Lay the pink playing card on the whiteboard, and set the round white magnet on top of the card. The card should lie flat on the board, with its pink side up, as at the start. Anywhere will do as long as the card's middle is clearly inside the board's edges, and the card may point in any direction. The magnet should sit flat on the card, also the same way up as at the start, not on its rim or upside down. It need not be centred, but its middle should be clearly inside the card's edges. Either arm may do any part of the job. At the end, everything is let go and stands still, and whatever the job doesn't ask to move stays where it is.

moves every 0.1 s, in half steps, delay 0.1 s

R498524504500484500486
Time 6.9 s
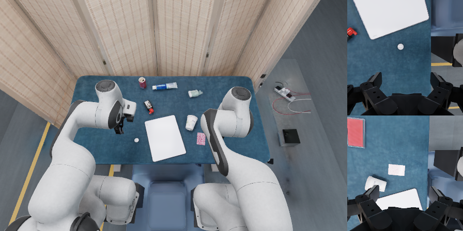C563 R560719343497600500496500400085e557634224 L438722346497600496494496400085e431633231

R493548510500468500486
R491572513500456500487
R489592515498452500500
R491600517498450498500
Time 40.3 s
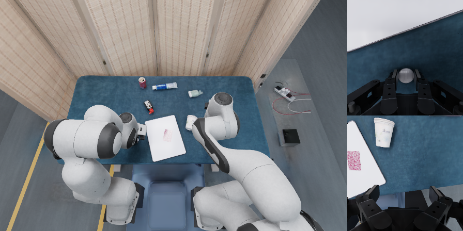C563 R550733345500600500599500485085e568631233 L443790350500600499494499400028e436631294

L500412496
L500430494
L501456488
L501478480
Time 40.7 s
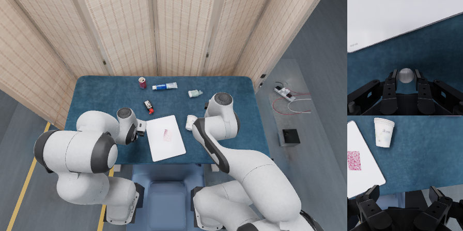C563 R550733345500600500599500485085e568631233 L443781352499600500494500400028e435628285

L502488476
L501490478
L501488482
L501486490
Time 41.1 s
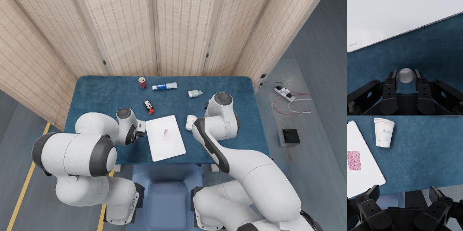C563 R550733345500600500599500485085e568631233 L443781350499600499495499400028e435628282

L498488494
L498492500
hold
L498502502
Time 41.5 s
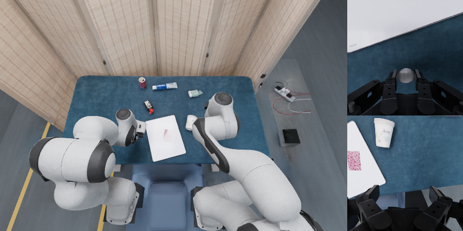C563 R550733345500600500599500485085e568631233 L444779349500600500495500400028e435627279

L498506502
L498506502
L498506502
L500506502
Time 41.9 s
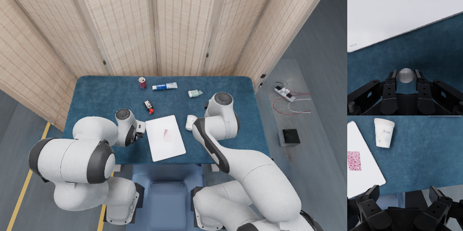C563 R550733345500600500599500485085e568631233 L443779349500600500494500400028e435627279

L500506502
L500506502
L500506502
L500506502
L500506502
L500504502
L502504504
L502502504
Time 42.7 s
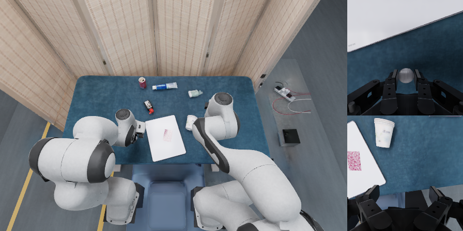C563 R550733345500600500599500485085e568631233 L443779349500600500494500400028e435627279

L502500506
L501498508
L501498508
L502500506
hold
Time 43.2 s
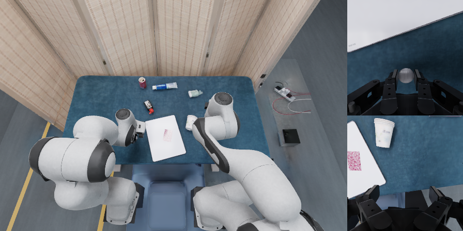C563 R550733345500600500599500485085e568631233 L443779349500600500494500400028e435627280

hold
hold
hold
hold
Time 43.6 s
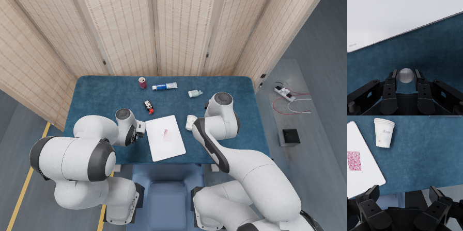C563 R550733345500600500599500485085e568631233 L444779350500600500494500400028e435627280

hold
L512478503
L524458504
L552454507
L576454509
L594458508
L576466501
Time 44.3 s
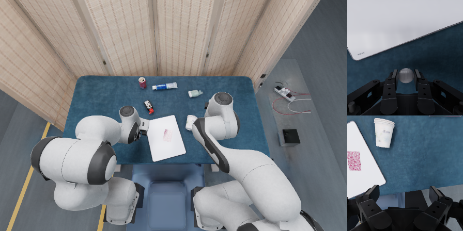C563 R550733345500600500599500485085e568631233 L452776353500600500492500400028e437627279

L576474501
L576480503
L586484506498494502490
L572490505498494502490
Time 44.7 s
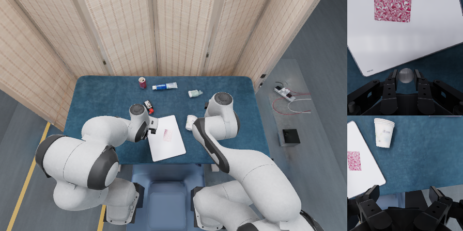C563 R550733345500600500599500485085e568631233 L464773354500600501492501400028e439627279

L576498507496494502490
L577504511496496502490
L585508514496496502490
L569508511496496504490
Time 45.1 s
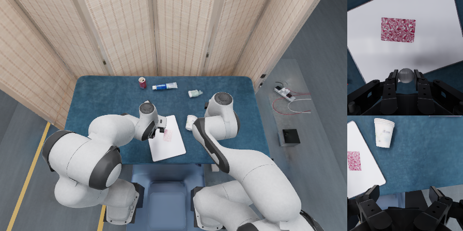C563 R550733345500600500599500485085e568631233 L476772356502600501492502400028e441628282

L567518510496496504490
L567528512498496506490
L571532515498496506490
L559530514
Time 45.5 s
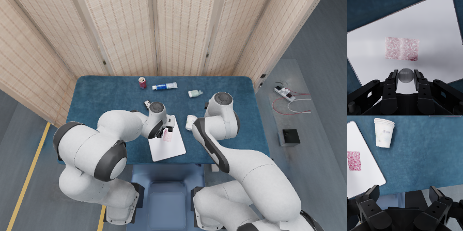C563 R550733345500600500599500485085e568631233 L487775357501600500493500400028e444630289

L543538513
L523544512
L509544509
L503542508
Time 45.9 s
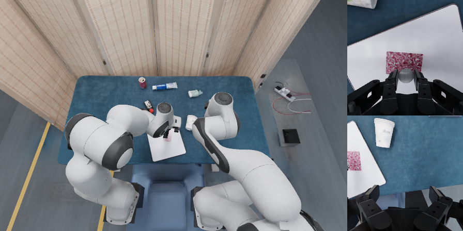C563 R550733345500600500599500485085e568631233 L494781358501600499493499400028e447633297

L501534508
L501526508
L503518508
L501516508
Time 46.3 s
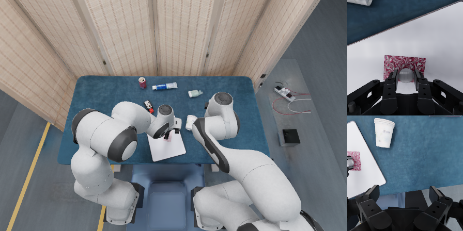C563 R550733345500600500599500485085e568631233 L494787358501600498493498400028e449636302

L501514508
L501514508
L499510508
L497506508
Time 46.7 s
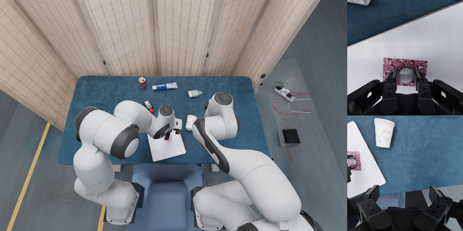C563 R550733345500600500599500485085e568631233 L495789358501600498493498400028e450637304

L498502506
L498502506
L498502506
L498502506
L496502506
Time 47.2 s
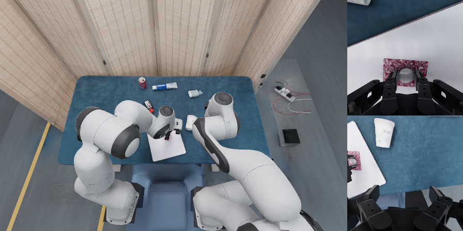C563 R550733345500600500599500485085e568631233 L495789359500600499494499400028e450638304

L496502504
L496502502
L496502502
L496502502
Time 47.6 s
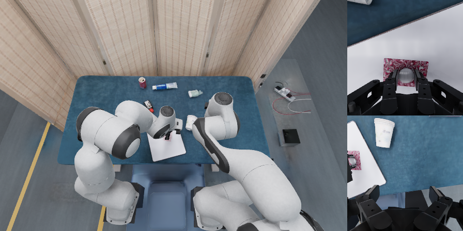C563 R550733345500600500599500485085e568631233 L495789359500600500494500400028e451638304

L498502500
hold
hold
L498502500500500500522
L498502500500500500522
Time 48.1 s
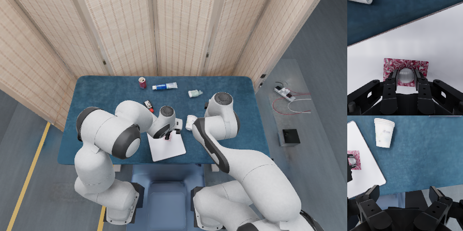C563 R550733345500600500599500485085e568631233 L495789359500600500494500400028e451638304

L498502500500500500522
L500502500500500500513
L504496500
L504492500
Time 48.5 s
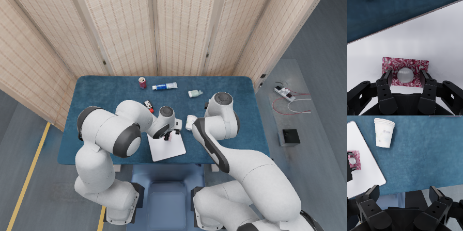C563 R550733345500600500599500485085e568631233 L494791359499600499495499400050e451638305

L504492500
L502492498
L502494498
L500494498
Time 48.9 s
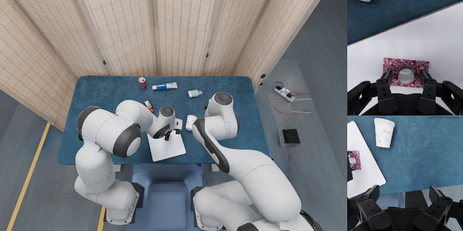C563 R550733345500600500599500485085e568631233 L495790360500600500494500400050e451638304

L500494498
L498474498
L498454498
L498416498500500500536
L494382496498498500536
L490354495498500500533
L484338493500502500519
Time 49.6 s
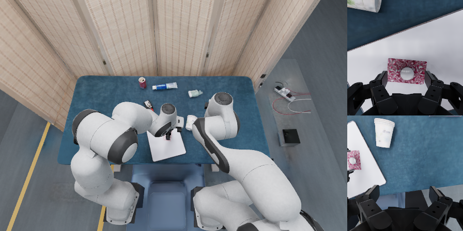C563 R550733345500600500599500485085e568631233 L497778360499600500496500400079e448634296

L483380491500504500506
L485428487
L487474485
L487504481494504498500
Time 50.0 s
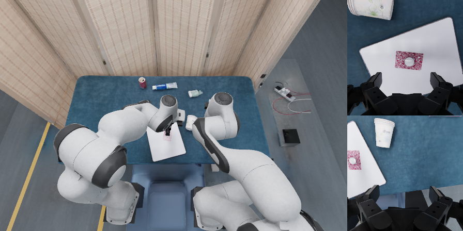C563 R550733345500600500599500485085e568631233 L496762362498600503495503400085e444629283

L487512481492502497500
L489510483492502495500
L493506489494504498500
L496502494
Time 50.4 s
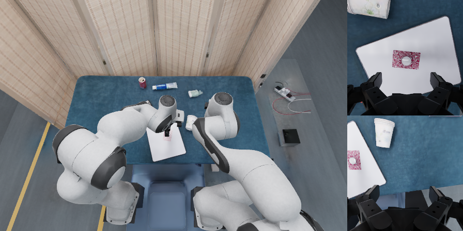C563 R550733345500600500599500485085e568631233 L495763360499600500495500400085e444628283

L500498498
hold
hold
hold
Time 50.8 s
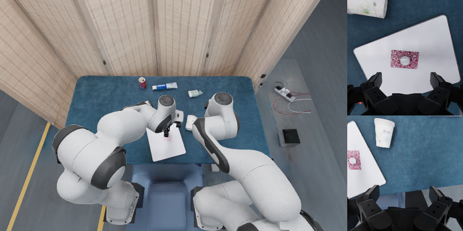C563 R550733345500600500599500485085e568631233 L495764359500600499494499400085e444628283

hold
hold
hold
hold
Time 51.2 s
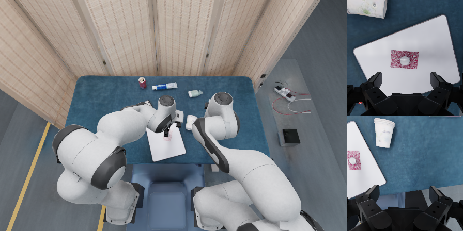C563 R550733345500600500599500485085e568631233 L495764359500600499494499400085e444628283

hold
hold
hold
hold
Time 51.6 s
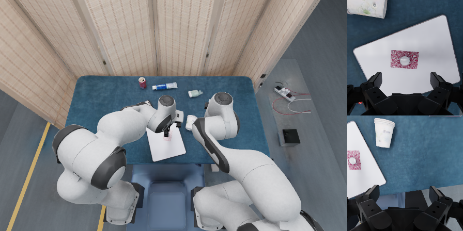C563 R550733345500600500599500485085e568631233 L495764359500600499494499400085e444628283

hold
hold
hold
hold
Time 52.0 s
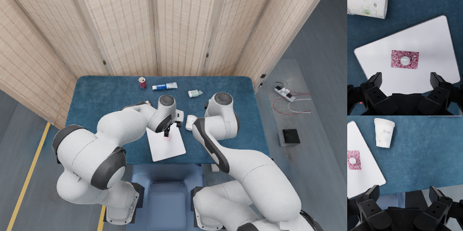C563 R550733345500600500599500485085e568631233 L495763359500600499494499400085e444628283

hold
hold
hold
hold
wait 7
done
